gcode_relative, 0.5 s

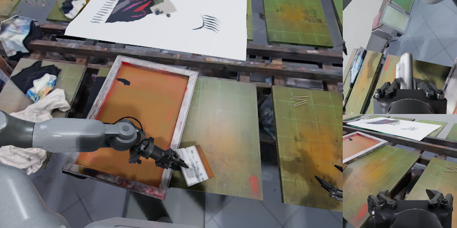R 294 -565 197, 70 40 -59, 50 -87 0, 89. L 273 -73 100, -23 -80 -56, -31 60 -74, 31. Camera 136 -36 896, 42 4 -91, 10 -100 0

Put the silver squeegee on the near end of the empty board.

T2 G91 G1 X-15.8 Y-69.4 Z-42.9 A-6.9 B-3.7 C-10.1 S0.0
